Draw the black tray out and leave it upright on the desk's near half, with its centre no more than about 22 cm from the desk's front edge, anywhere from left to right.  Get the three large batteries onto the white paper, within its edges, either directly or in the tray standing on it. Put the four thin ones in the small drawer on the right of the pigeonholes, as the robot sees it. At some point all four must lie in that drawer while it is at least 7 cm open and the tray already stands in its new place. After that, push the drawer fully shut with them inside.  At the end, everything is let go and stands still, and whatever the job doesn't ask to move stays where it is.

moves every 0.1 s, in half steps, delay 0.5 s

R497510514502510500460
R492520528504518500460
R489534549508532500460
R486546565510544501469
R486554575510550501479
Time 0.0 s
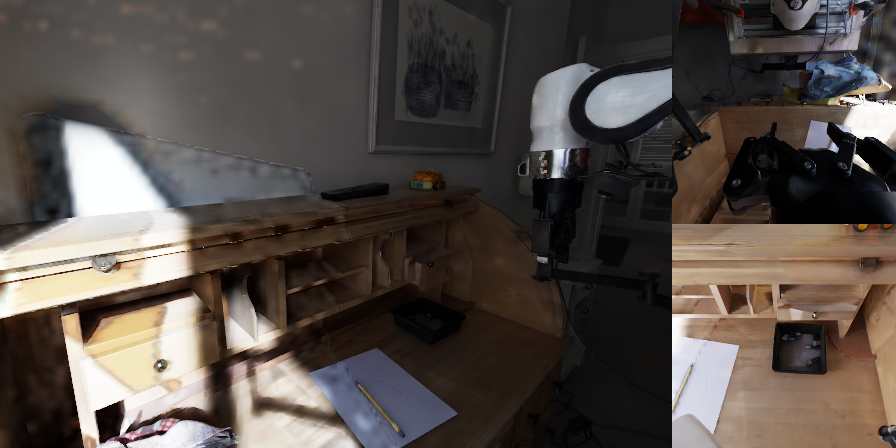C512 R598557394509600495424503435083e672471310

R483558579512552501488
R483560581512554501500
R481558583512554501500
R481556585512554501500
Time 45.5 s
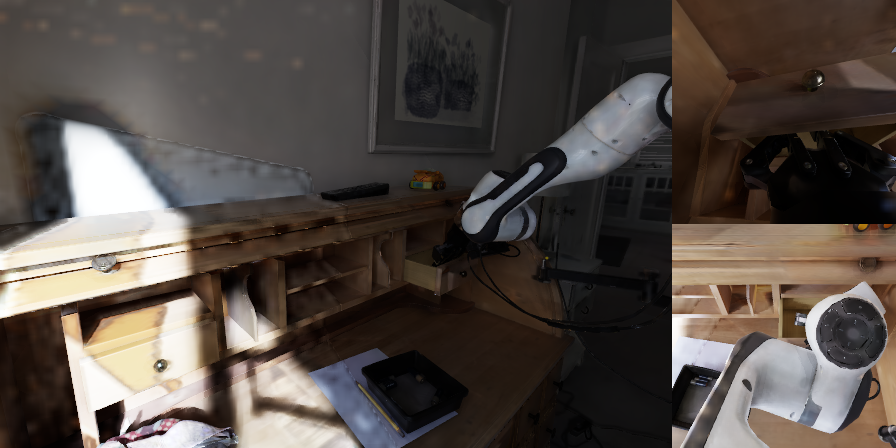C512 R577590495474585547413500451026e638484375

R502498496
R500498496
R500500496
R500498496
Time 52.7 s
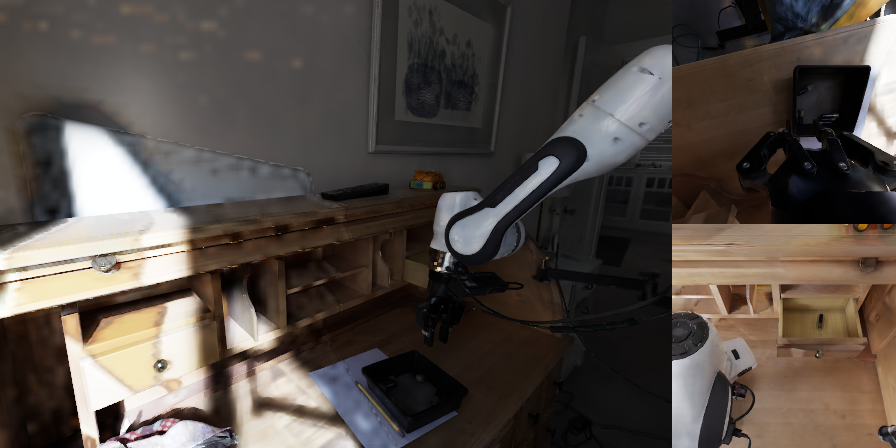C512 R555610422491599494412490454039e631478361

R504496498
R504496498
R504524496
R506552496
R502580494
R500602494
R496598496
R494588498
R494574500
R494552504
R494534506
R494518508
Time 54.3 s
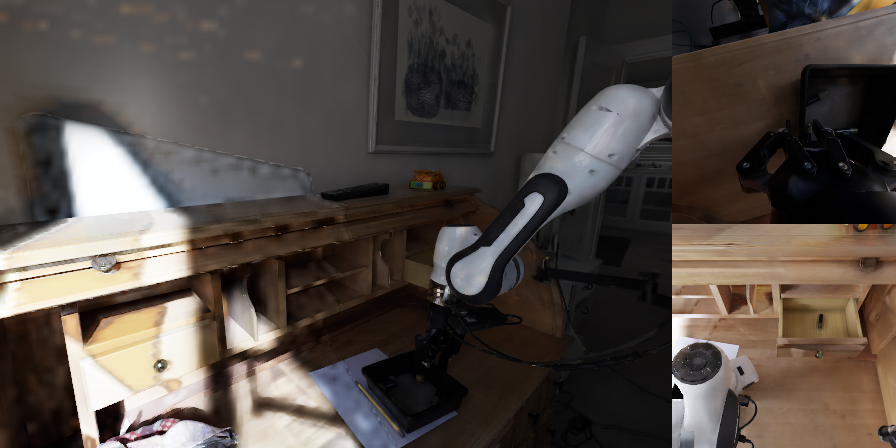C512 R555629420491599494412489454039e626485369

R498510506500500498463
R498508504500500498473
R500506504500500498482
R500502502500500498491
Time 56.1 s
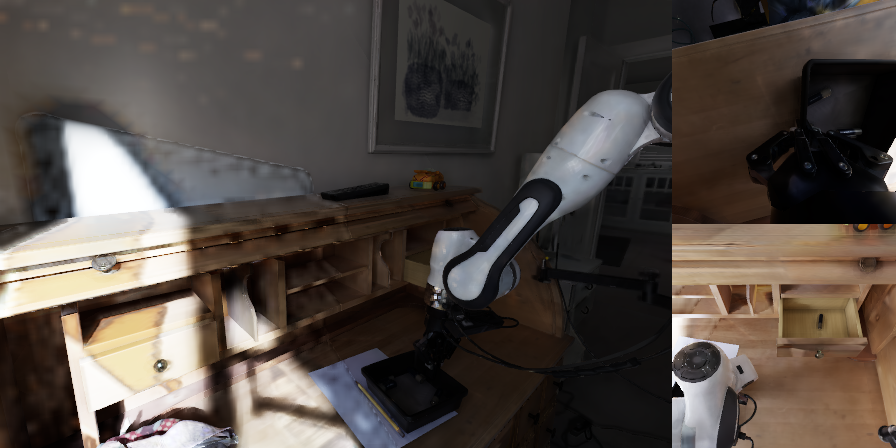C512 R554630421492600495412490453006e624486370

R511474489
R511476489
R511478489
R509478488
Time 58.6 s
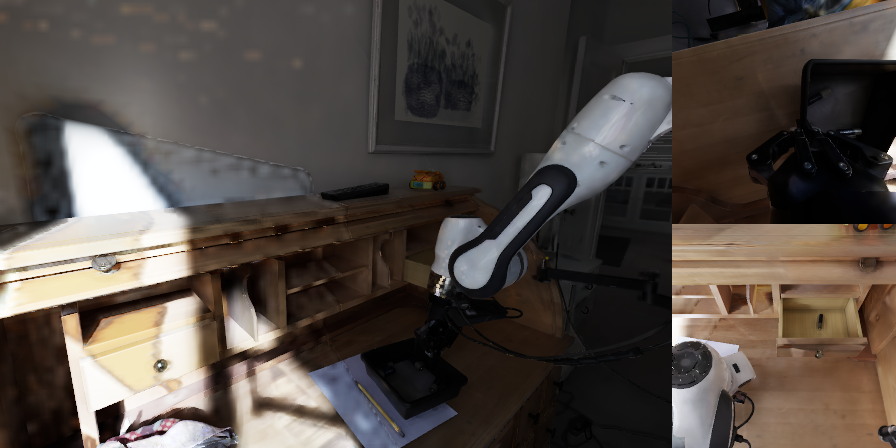C512 R554622421487599501413489453006e627481364

R483506547484502491494
R478514543482498491494
R476520535482498491494
R476524527482496491494
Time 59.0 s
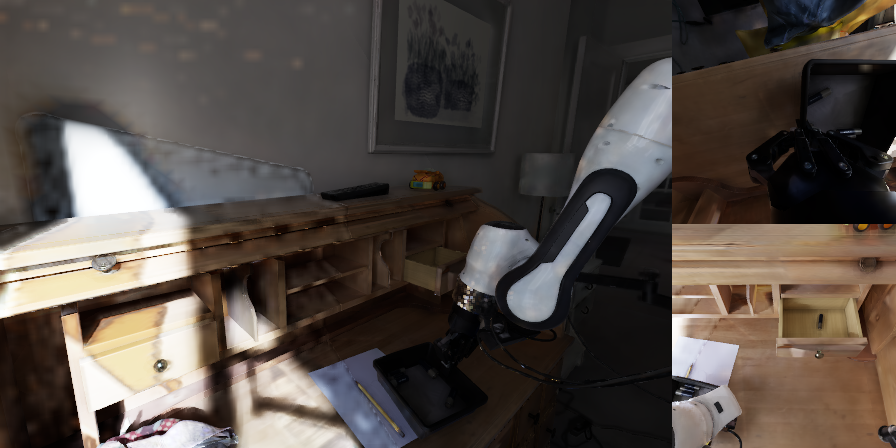C512 R559620411482598512414490451006e631476356

R479522523484496491494
R481520519486496493494
R483518517486498493494
R485516517486498493494
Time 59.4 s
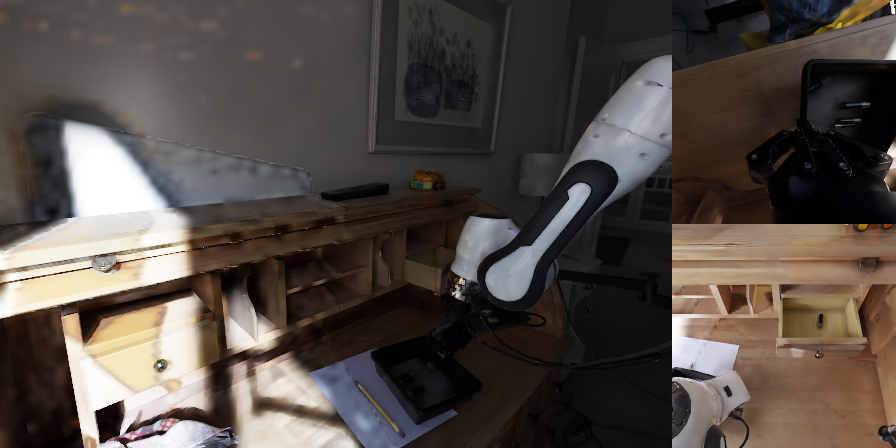C512 R558619416485599507412490453006e631477358

R487514515488498493494
R489512511490498495494
R492510508492498496494
R494510502494496498494
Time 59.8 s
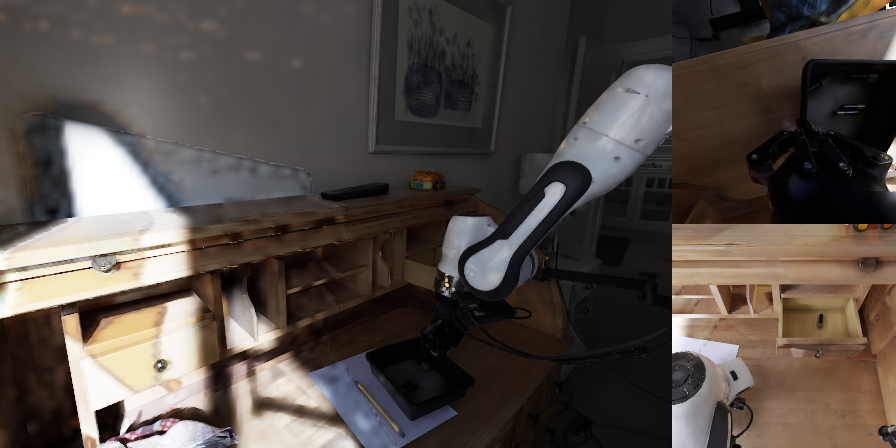C512 R556621420489599500412490453006e629480363

R496508500
R498506500
R500506500
R498504502
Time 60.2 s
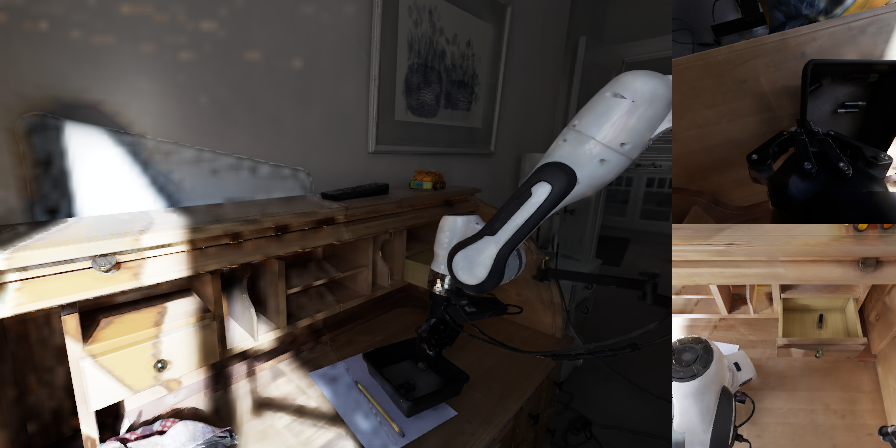C512 R554622422491599497412490454006e627482365

R498504502
hold
hold
hold
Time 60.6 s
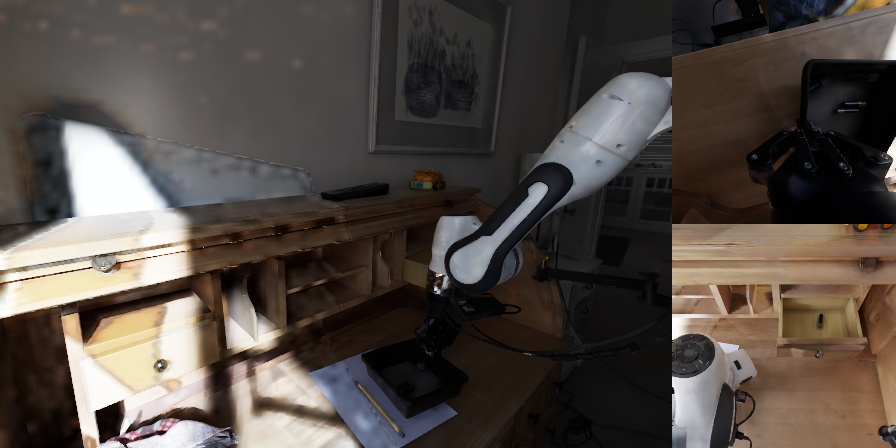C512 R554622422491599496412490454006e627482366

hold
hold
hold
R483484489507502490494
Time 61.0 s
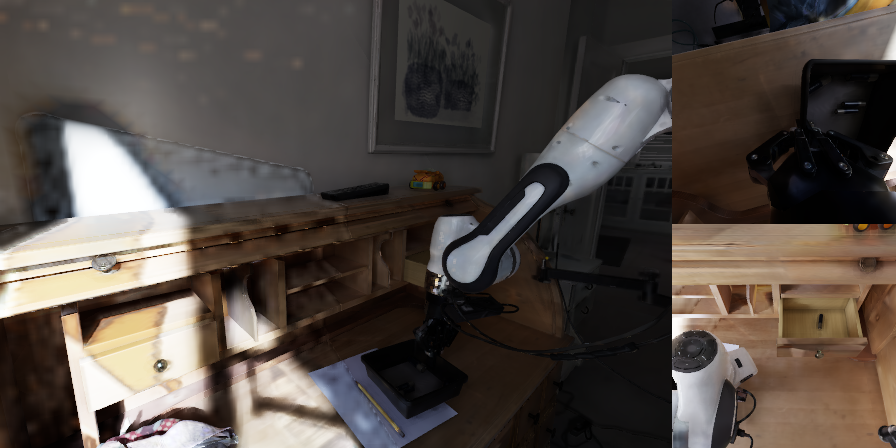C512 R554623422492599494412490453006e626483367

R461472478511502481494
R440462469515502475494
R426456464518502471494
R437462472517504475494
R484486501511504489494
R526508530506506500494
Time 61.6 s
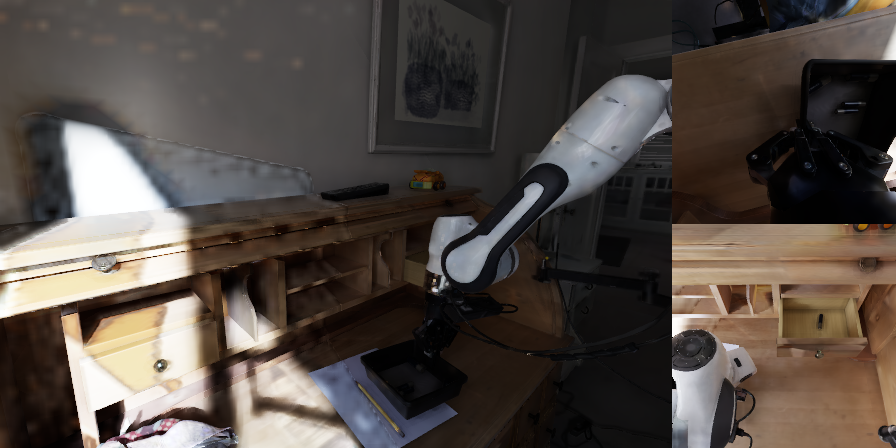C512 R553623421493600494413491452006e626483366

R558524545502506508494
R560526543499504510494
R546526531499502514494
R531522518499500514494
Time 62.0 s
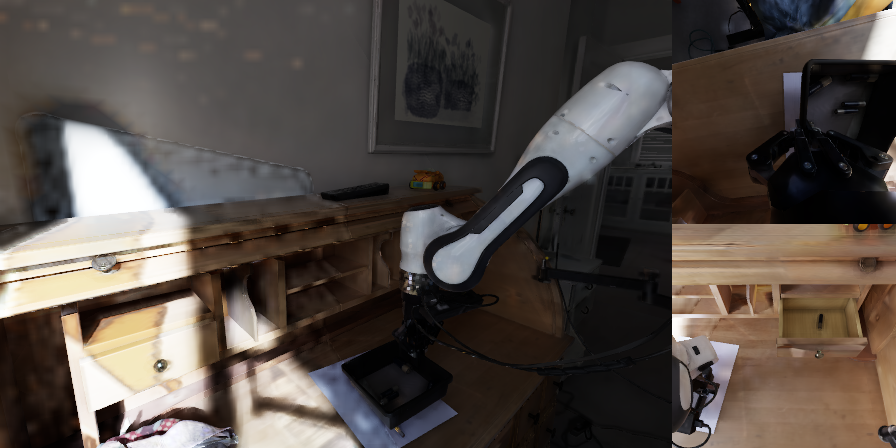C512 R542617414504600498413503451006e621483363

R520518507499500514494
R514514503499500512494
R512512501499500512494
R512512503501500512494
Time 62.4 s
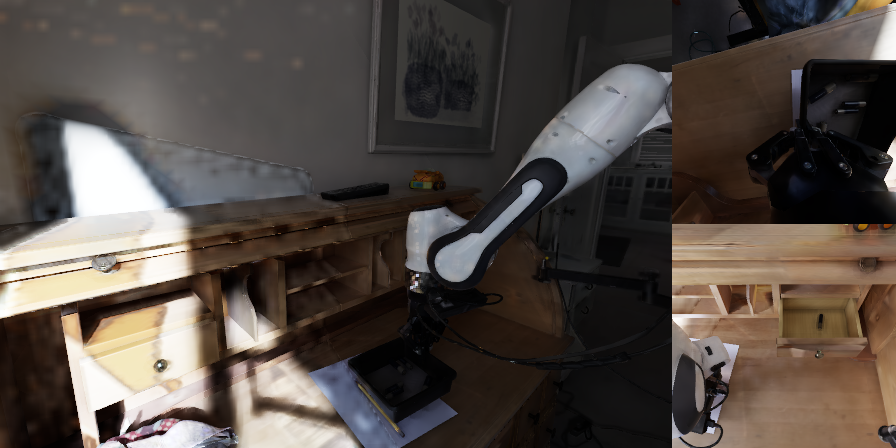C512 R548619419502600497412501453006e622483364

R514512505501500510494
R514512505501500510494
R510508503502500508494
R504506500504500506494
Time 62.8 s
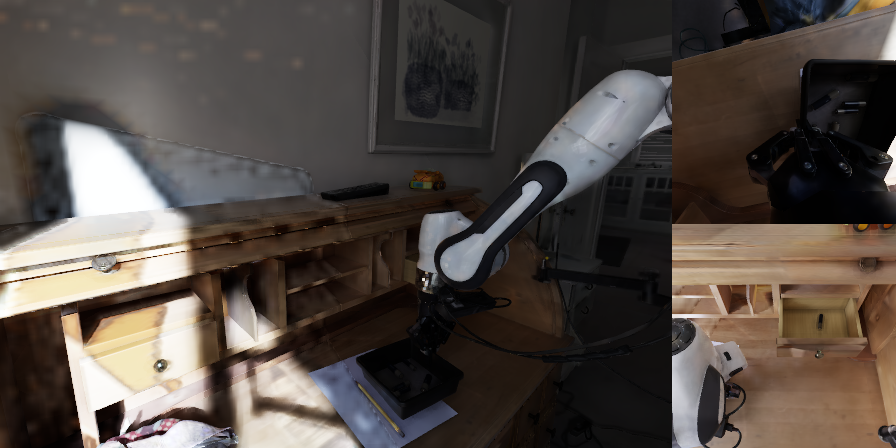C512 R552621421498600495412495453006e624483366

R500506500504500504494
R498504498506500504494
R498504498
R502504498
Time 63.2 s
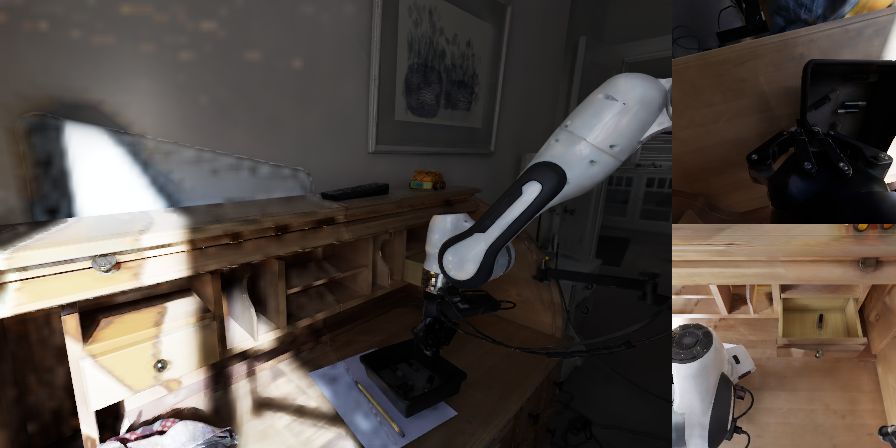C512 R553622422494600493412491453006e626483367

R504502498
hold
R502496502
R502494502
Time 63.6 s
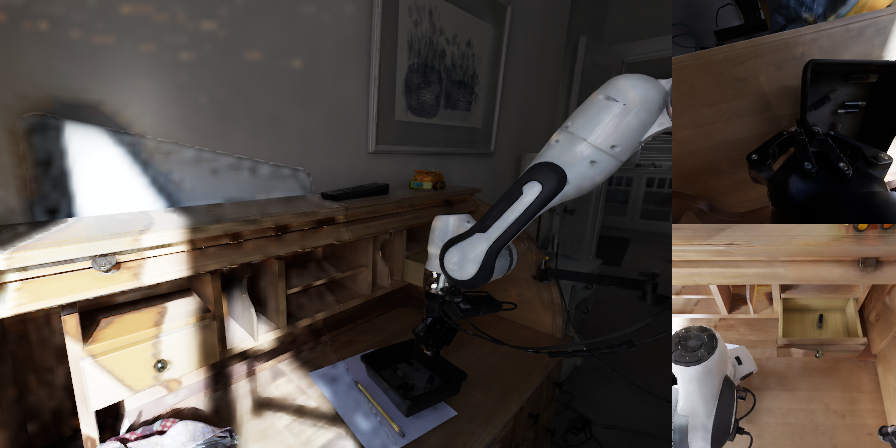C512 R553623422492599493412490453006e626483367

R502494502
R502494500
R502496500
R502496500
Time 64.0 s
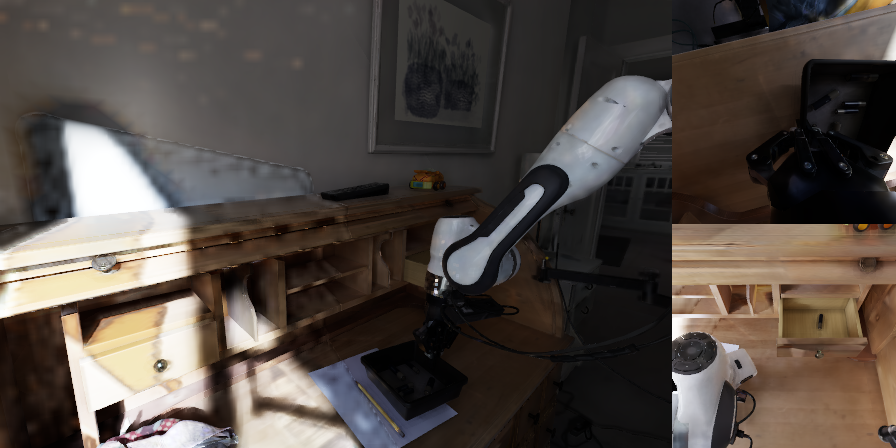C512 R554624422491599494412490453006e626483367

hold
hold
R504500498
hold
hold
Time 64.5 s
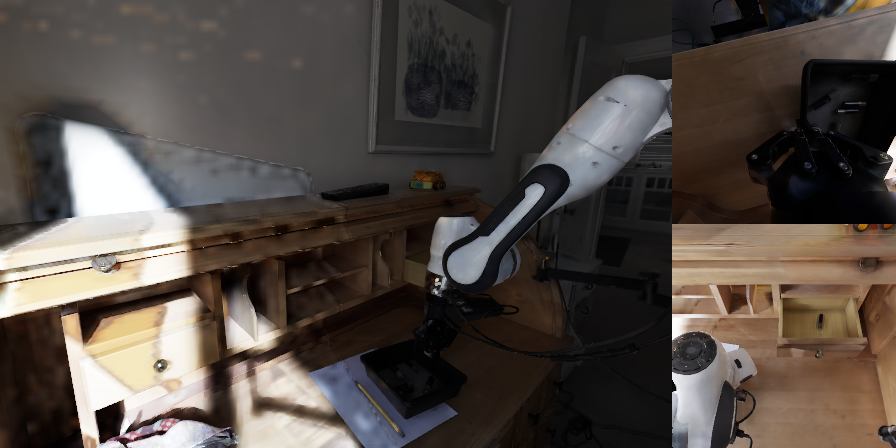C512 R553623422491599495412490453006e626483367

hold
hold
hold
R498518500
R494536498
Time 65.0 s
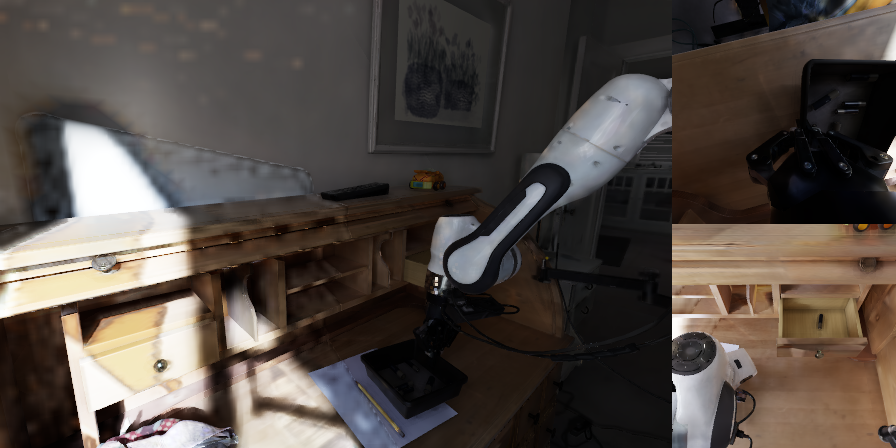C512 R554623422491599495412490453006e626483367

R492544498498498498494
R488550499
R486542505
R483532511
R483522515
R483516515
R483514515
R483514515
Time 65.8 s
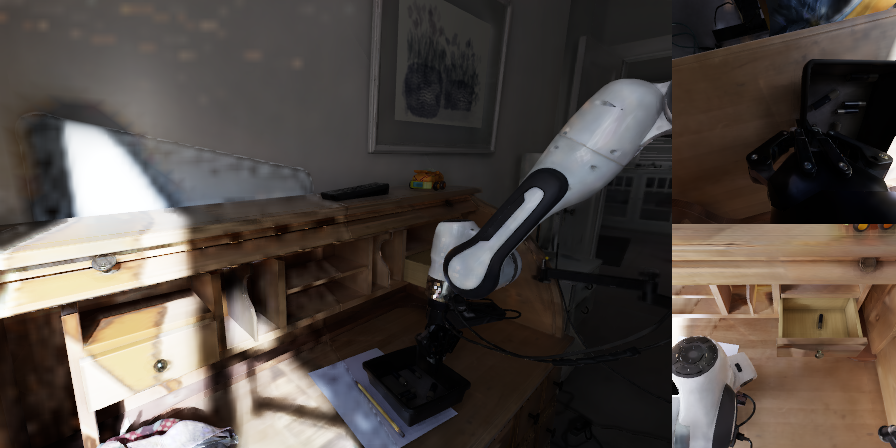C512 R555626420492599493412490453006e626484368

R485514511504500502529
R490512507502500502529
R494508504500500500528
R500504500500502500519
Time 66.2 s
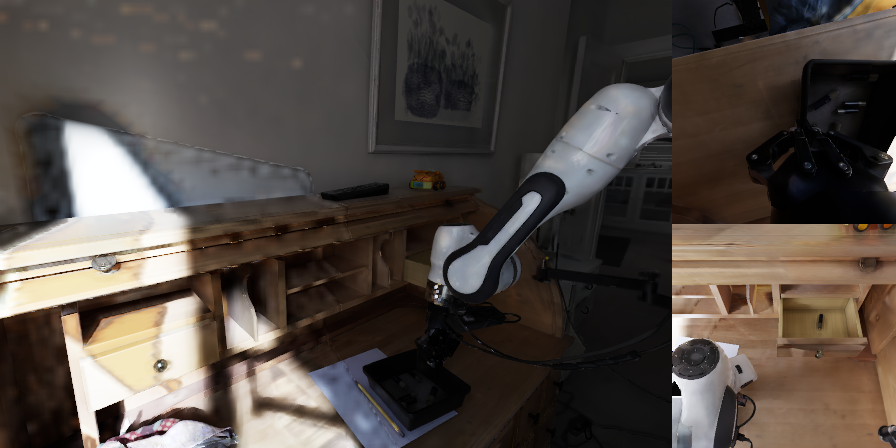C512 R555628420493599493412490453006e625485369

R502502498500502498510
R504500496
R502500496
R502500496
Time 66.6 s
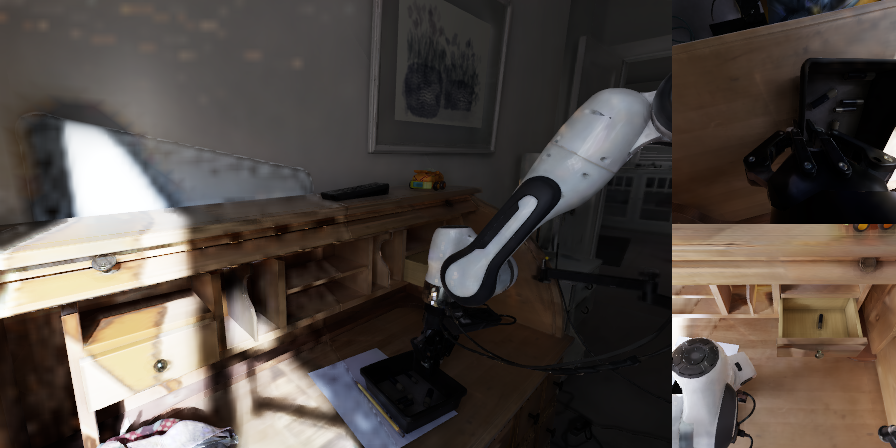C512 R553629421491599494413490452016e624486370

R504500498
R504500498
R504500498
R504500498
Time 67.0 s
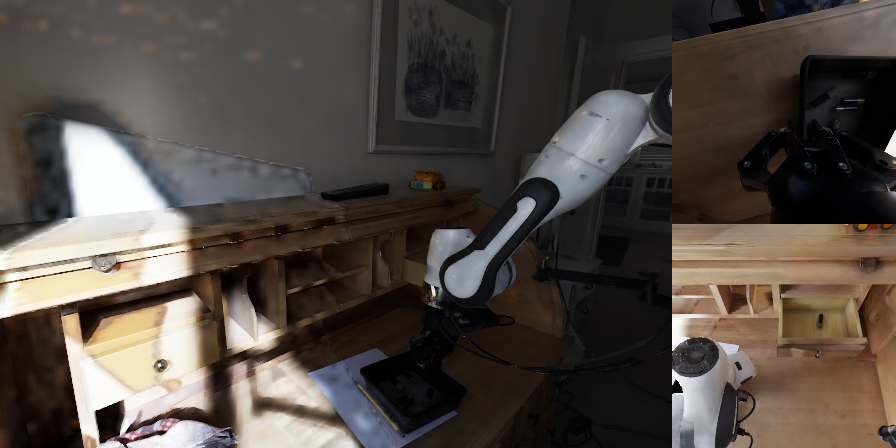C512 R552630422492600495413490452035e623487370

R502500496
R504472498
R508444498
R508410498498506500490
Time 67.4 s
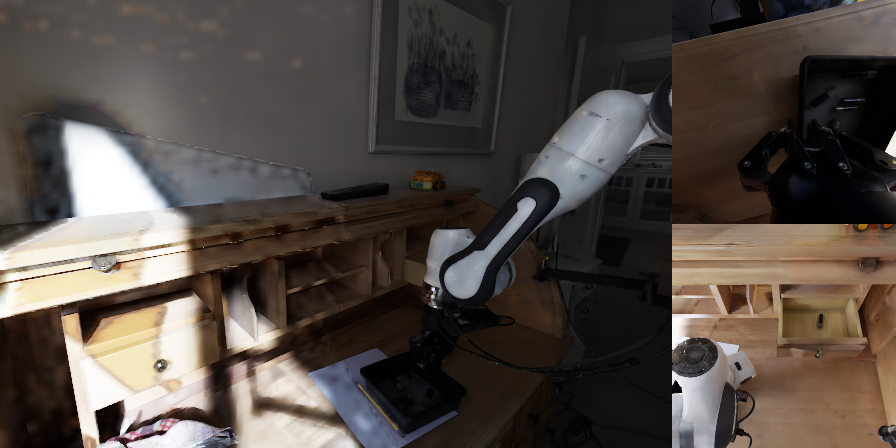C512 R552630422492600495412490453035e623487370

R510384497498512498490
R505400490496528498492
R499426482494542498500
R491460473494550498500
R488486467492552498500
R488498467492554496500
R488502469492556496500
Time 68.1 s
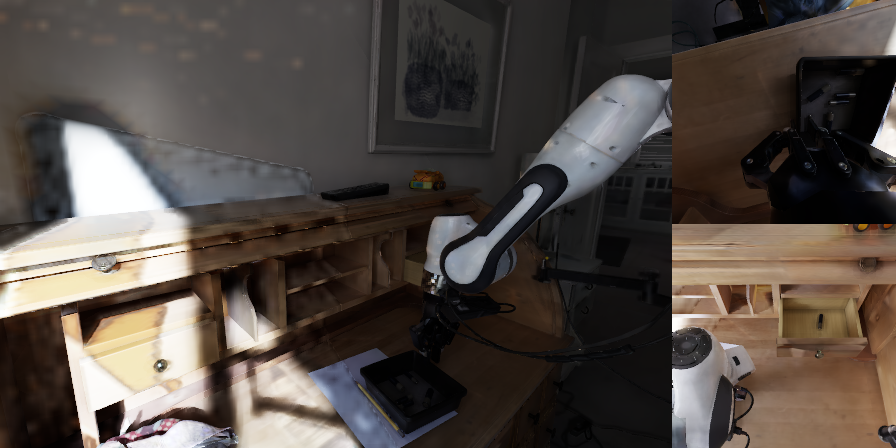C512 R552623423493600496411491454024e626483367

R487500473494556496500
R487502475494556496500
R487502477494554496500
R487504479496554496500
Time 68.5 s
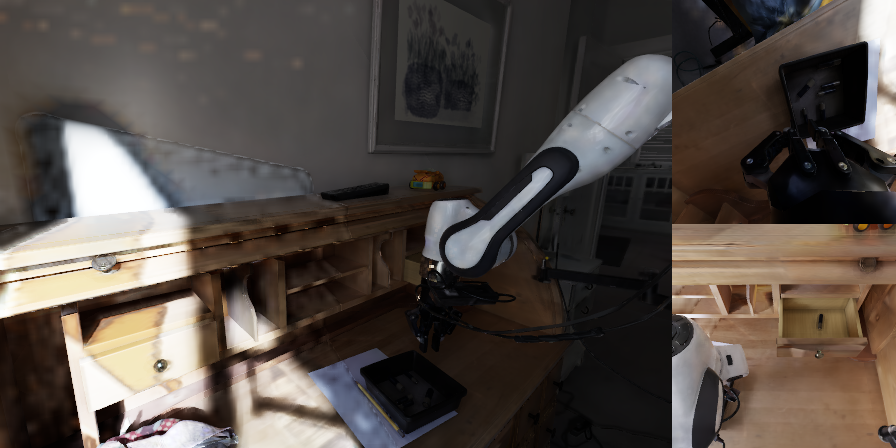C512 R550614421493600497403493478024e627480362

R487504481496554496500
R485506481496556496500
R485506483496556496500
R483508483496554496500
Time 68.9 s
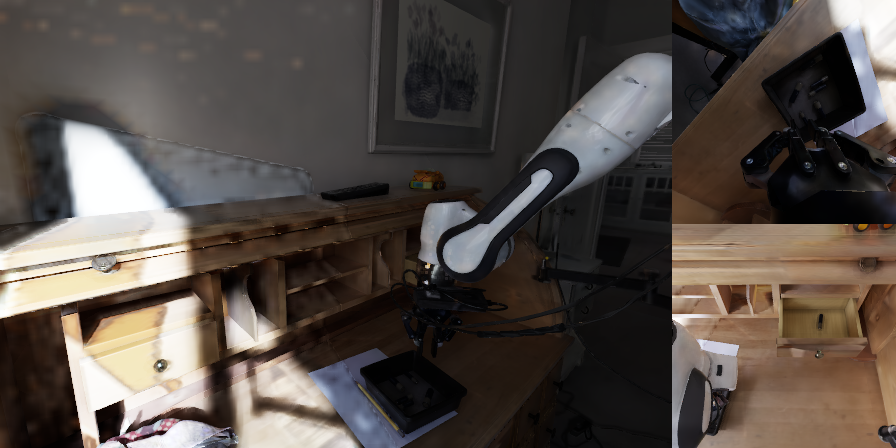C512 R548615418494600497400495507024e625480360

R483508485498554496500
R481506487498554496500
R479506489498554496500
R478506491498552496500
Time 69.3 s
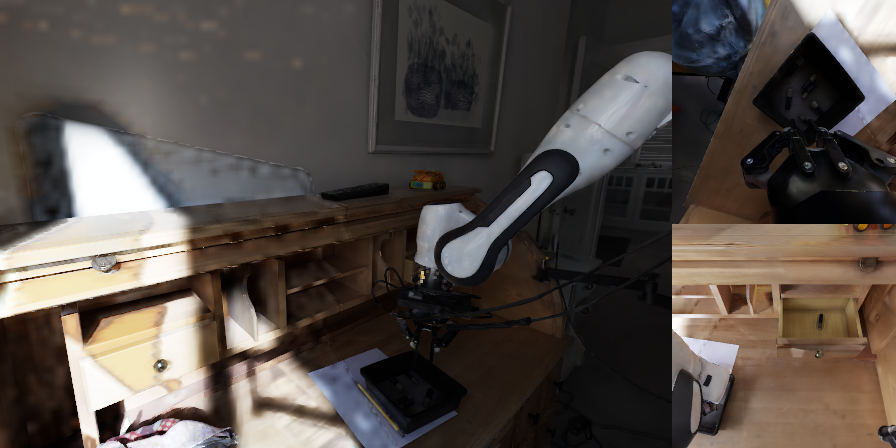C512 R545615416495600498406496535024e624480359

R484506493498538496500
R486506493498536496500
R486506493498538496500
R488504495498534496500
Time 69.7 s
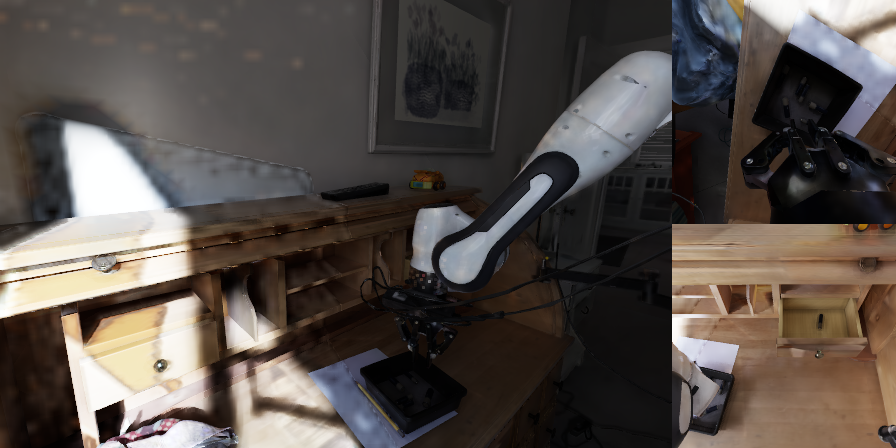C512 R543616413496600498420498560024e622480357

R488504493500532496500
R488504493500530496500
R490504495498522498500
R492502498498512498500
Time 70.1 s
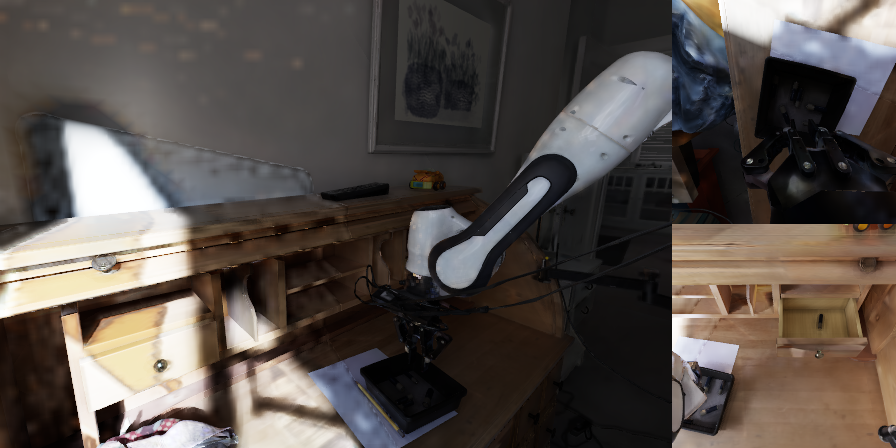C512 R541617412497600499435499576024e620481356

R496502502498506498500
R498502504
R498500502
hold
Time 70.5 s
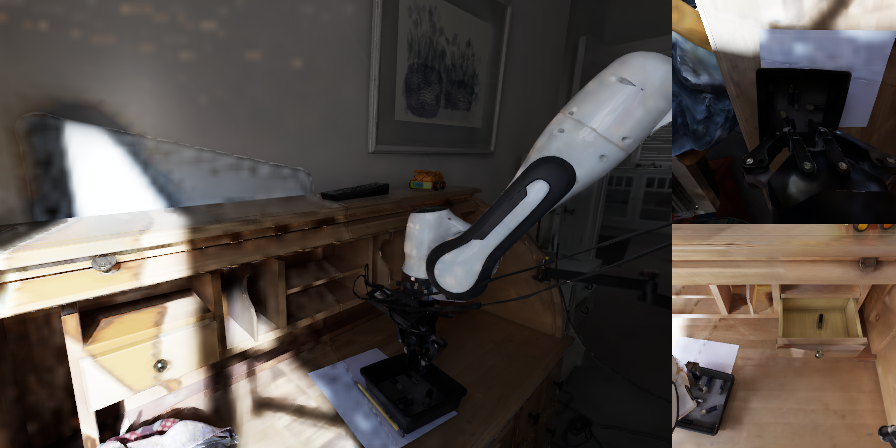C512 R539617411498600501449499586024e618481355

hold
hold
hold
hold
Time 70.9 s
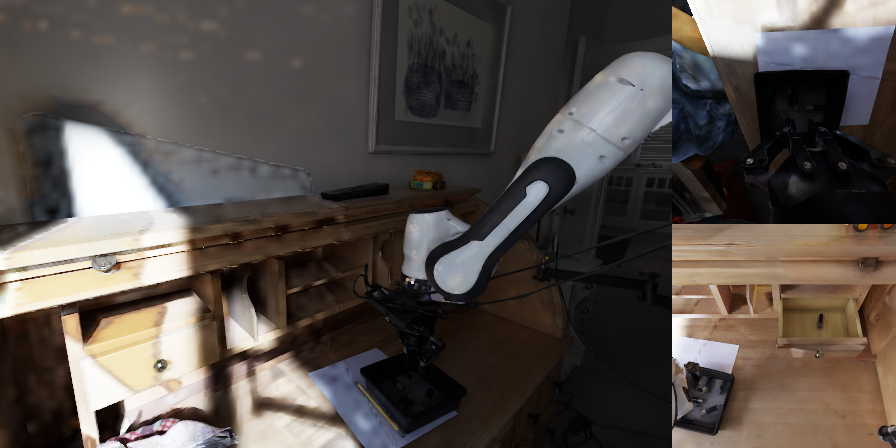C512 R539617411498600501452498588024e618481355

hold
hold
hold
R498524498
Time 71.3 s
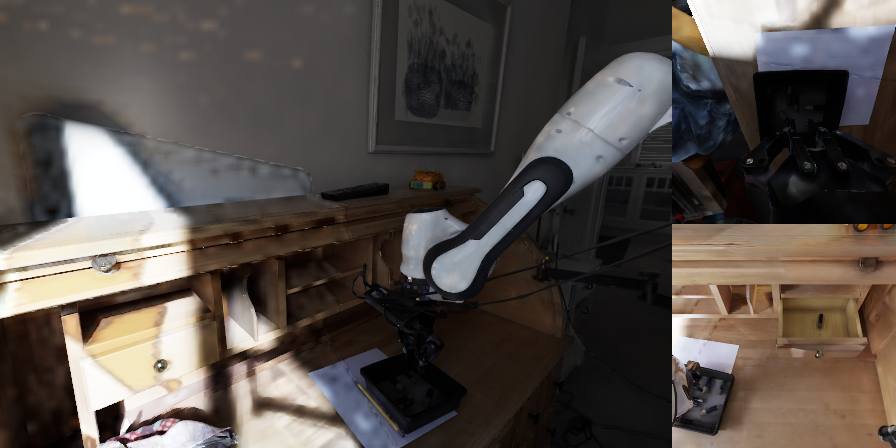C512 R539617411499600500452499588024e618482355

R496550500
R494564500
R492570504
R488560505
R488550505
R488536505502500506500
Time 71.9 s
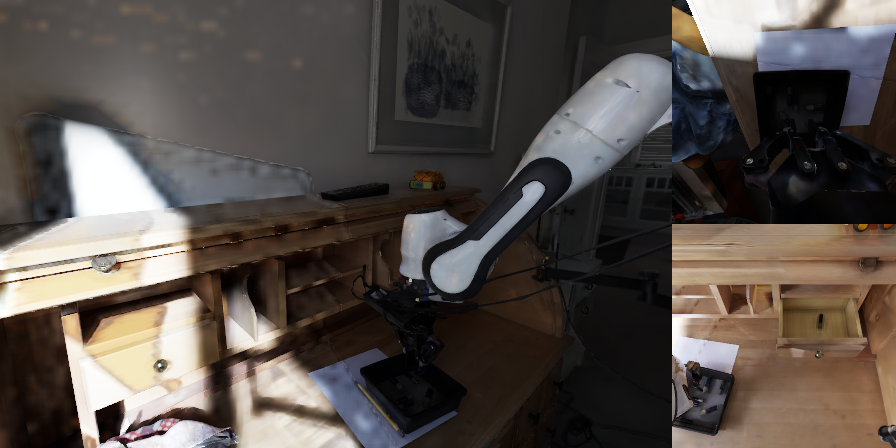C512 R539618411500600500452500588024e617482356

R490526505502500506500
R490520503502500506500
R492518504502500506500
R492516504502500506500
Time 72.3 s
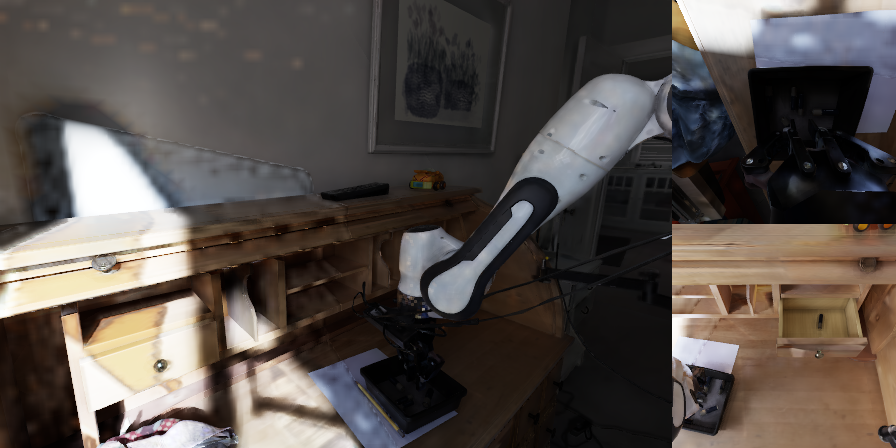C512 R540628410501600499452502588024e613486358

R490516503502500506500
R490514503502500506500
R490512503502500506500
R490508503502500506500
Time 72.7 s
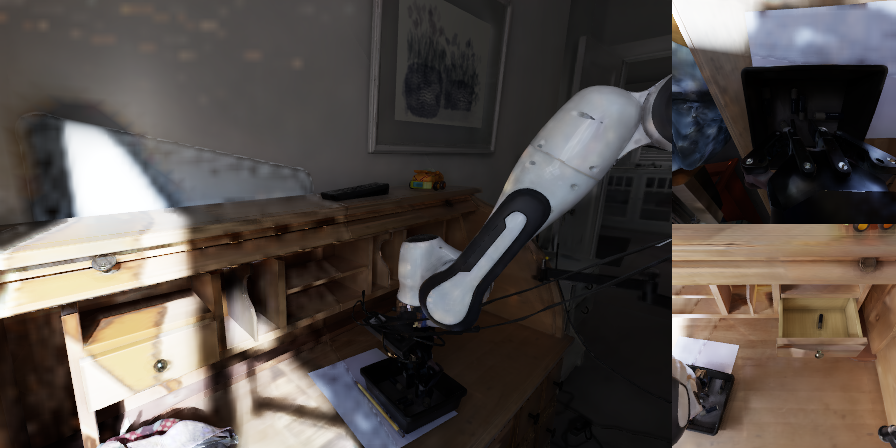C512 R540632410502600499452502588024e611488360

R490506503502500506500
R492504504502500506500
R492502504502500506500
R494502502502500506495
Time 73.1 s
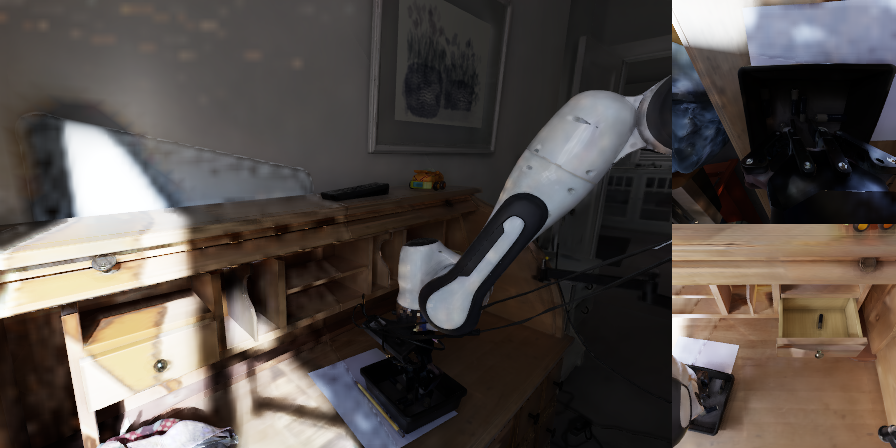C512 R540634410502600499452502588024e610489360

hold
hold
R504500496
R504500496
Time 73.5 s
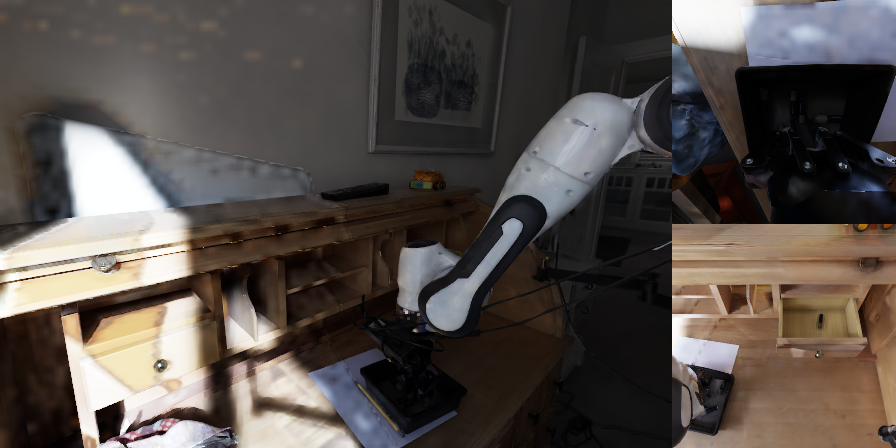C512 R539634411501600499452501588024e609490361

R504498496
R502498496
R502498496
R502498496
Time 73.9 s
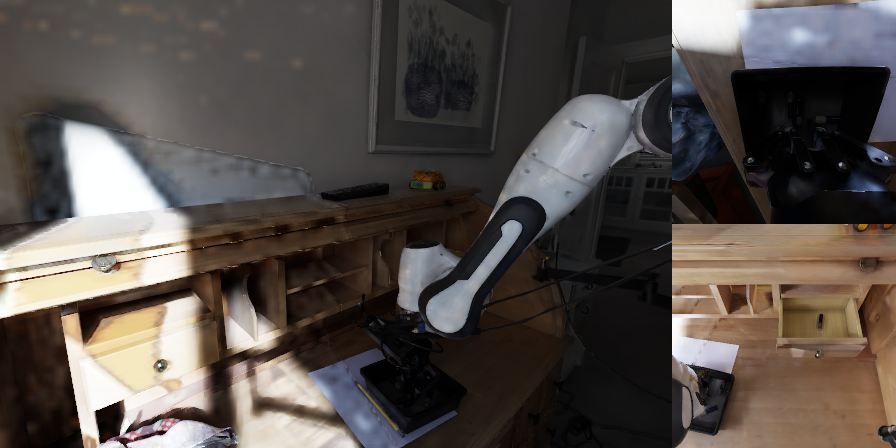C512 R538635411499600500453499588019e609490361

R502498496
R498498494
R492498492
R489498489
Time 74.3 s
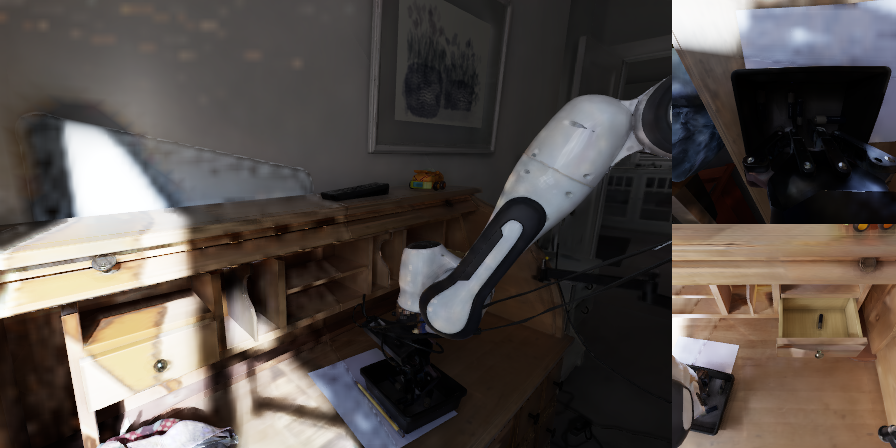C512 R538635411498600500453499588019e609490361

R485498489
R486498491
R490498497
R494498500
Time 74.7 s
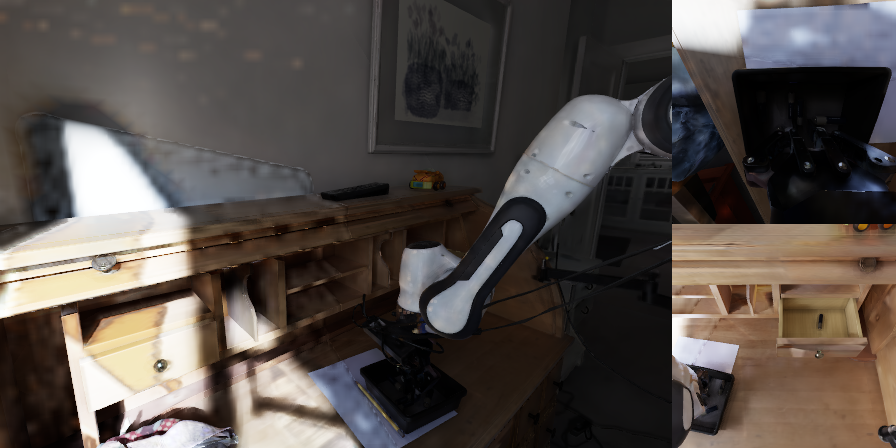C512 R538635411498600500452499588019e609490361

R494498502
R494498502
R494498502
R494498502500502498480
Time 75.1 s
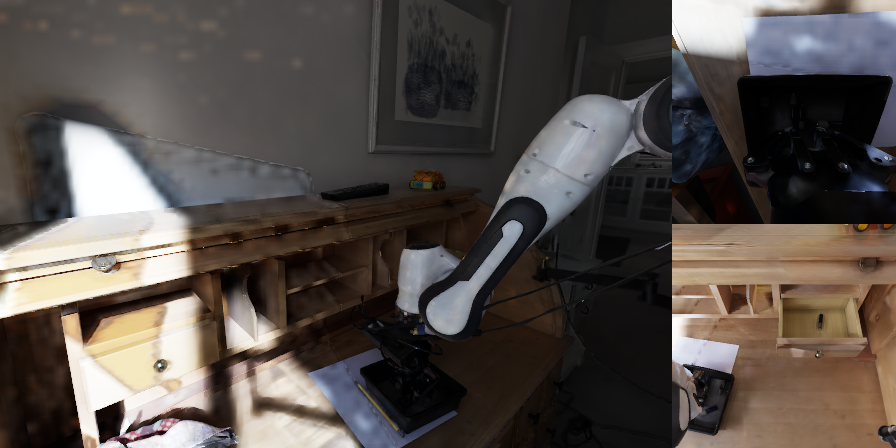C512 R537635409498600499451499587019e609490361

R496498504500502498480
R498498504500502498483
R500500506500502498490
R502502504500502496490
R502502502500502496490
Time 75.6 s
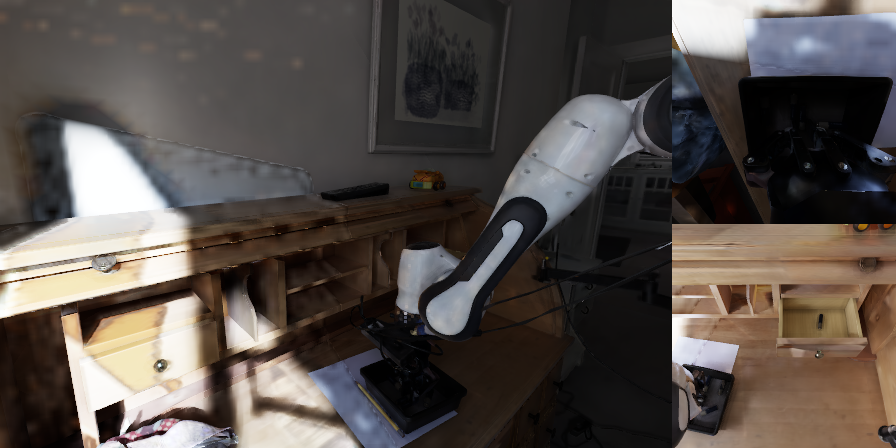C512 R536635409498600499451500587018e609490361

hold
hold
R502504502
R502504502
